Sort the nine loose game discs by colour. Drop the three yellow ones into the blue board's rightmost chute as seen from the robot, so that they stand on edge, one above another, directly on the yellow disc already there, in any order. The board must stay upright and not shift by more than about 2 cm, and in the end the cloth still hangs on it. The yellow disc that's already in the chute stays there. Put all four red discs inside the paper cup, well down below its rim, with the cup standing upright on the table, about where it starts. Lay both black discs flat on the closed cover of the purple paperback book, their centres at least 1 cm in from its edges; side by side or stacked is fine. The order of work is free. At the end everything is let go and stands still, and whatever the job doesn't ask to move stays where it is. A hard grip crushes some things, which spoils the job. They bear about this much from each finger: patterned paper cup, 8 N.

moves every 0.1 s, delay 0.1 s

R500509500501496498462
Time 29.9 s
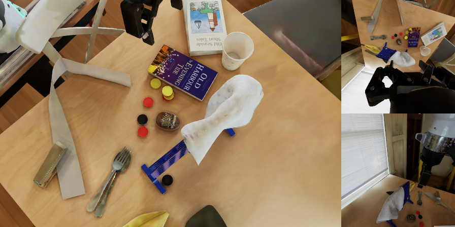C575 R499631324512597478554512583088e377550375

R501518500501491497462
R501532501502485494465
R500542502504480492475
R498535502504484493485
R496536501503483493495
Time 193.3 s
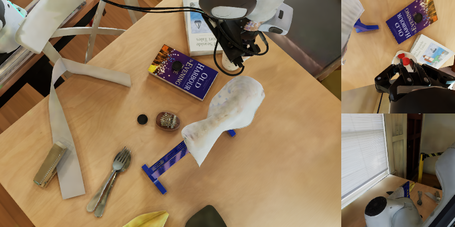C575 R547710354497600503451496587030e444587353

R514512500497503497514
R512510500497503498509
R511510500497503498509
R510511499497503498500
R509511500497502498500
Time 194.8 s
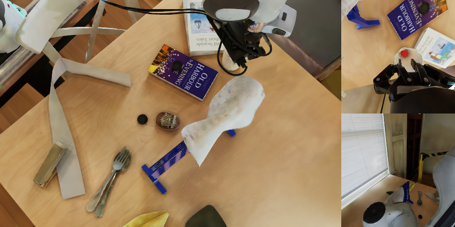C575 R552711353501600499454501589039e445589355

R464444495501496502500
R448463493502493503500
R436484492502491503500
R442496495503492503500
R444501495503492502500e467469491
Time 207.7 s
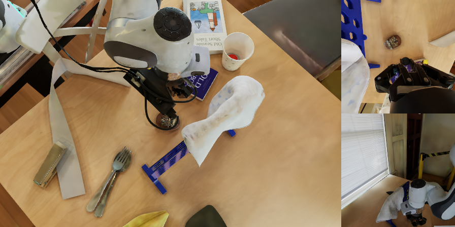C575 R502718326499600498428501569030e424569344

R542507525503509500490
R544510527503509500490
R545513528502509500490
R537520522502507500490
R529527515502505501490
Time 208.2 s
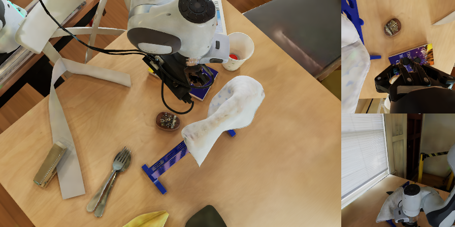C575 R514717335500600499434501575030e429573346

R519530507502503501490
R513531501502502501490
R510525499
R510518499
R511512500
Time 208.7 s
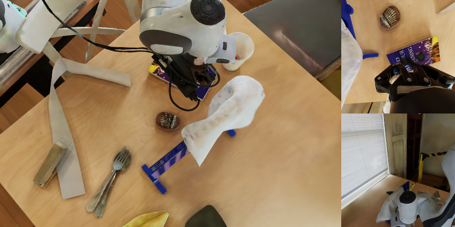C575 R518724337498600500436499577030e435578347

R511509501
R510509501501501499514
R508509502501501499511
R506507502501501499511
R504505501
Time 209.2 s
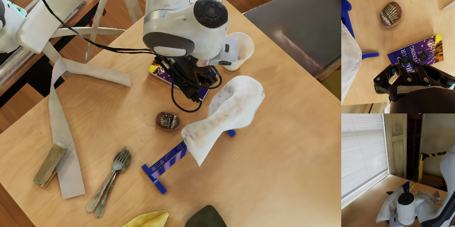C575 R520726337498600500437499578039e436580347

R502502500
hold
R500498499
R499498500
R499498500
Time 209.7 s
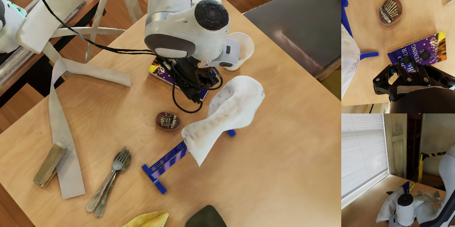C575 R521727338499600500438499578042e437581347

R498498500
R498498500
R498485500
R498472500
R495453500500506500500
R490438501500512501500
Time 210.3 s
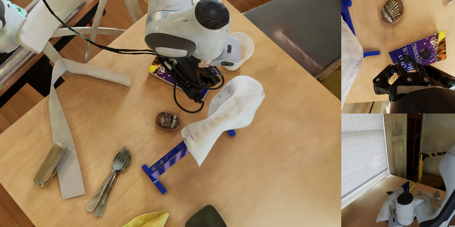C575 R522724337501600500438500578042e436579347

R482432503500519502500
R477432504500524503500
R473435505500527503500
R472439506500528503500
R472441505500528503540
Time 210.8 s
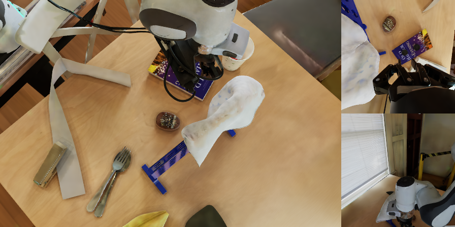C575 R522702336502600501457500590042e426568351

R472442505500529503540
R472442503500529503540
R473442502499530503534
R473446502499528503525
R475451502499527503516
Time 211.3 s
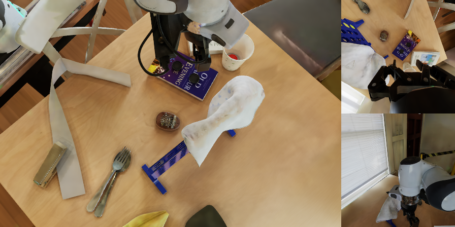C575 R517681337502600501489499599077e413560356

R478467502499519502507
R481482502500513502500
R484494502500508503500
R486500502500505503500
R488501501499504503500
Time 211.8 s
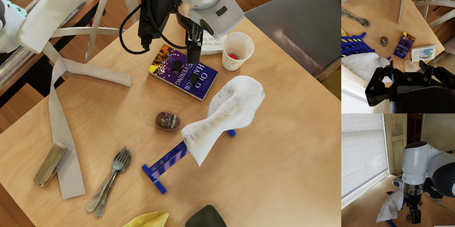C575 R514671337502600501505499600088e406556359

R489501501499504503500
R490499501499503503500
R493498500
R496497498
R498498498
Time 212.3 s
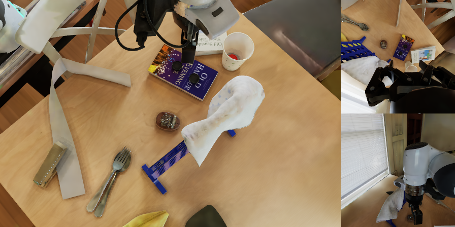C575 R512671338500600502509498600088e405555360

R499500497
R500501498
R500502498
hold
hold
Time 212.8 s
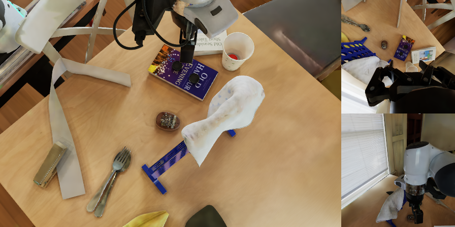C575 R511671337499600501509500600088e405555360

hold
hold
hold
hold
hold
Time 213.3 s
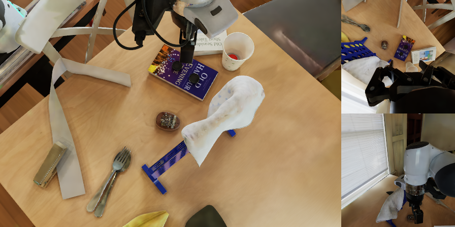C575 R511671337499600500509500600088e405555360

hold
hold
hold
hold
hold
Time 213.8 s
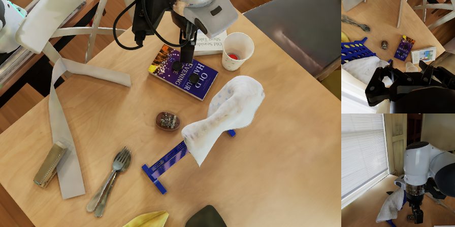C575 R511671337499600500509500600088e405555360

hold
hold
hold
hold
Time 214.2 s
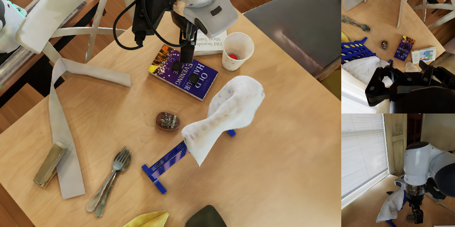C575 R511671337499600500509500600088e405555360

hold
R502500500
R502499500
R502499500
R502499500
done
